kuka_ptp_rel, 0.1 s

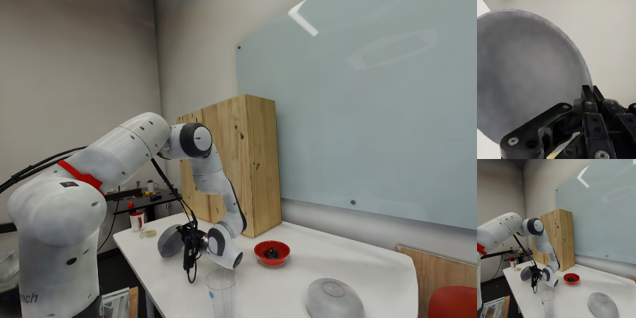R joints 29 53 -2 -115 90 78 -79, 290 460 152, -48 86 18, 9 -16 98, 4. Camera 156 -485 511, 45 89 -5, 89 -45 -6

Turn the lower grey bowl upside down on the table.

PTP_REL {A1 0.05, A2 -0.10, A3 -0.01, A4 -0.03, A5 -0.04, A6 0.10, A7 0.26}
GRIP(0.0)
